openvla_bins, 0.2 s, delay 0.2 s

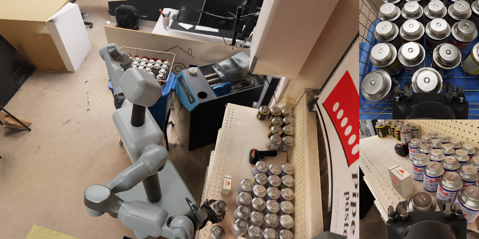R 194 418 1157, 61 -2 79, 63 62 -47, 68. L -409 -363 2130, 1 30 95, 99 15 -6, 66. Camera 1267, 0 -60 -80

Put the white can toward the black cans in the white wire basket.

128 128 128 128 128 128 79 128 126 128 129 128 129 225
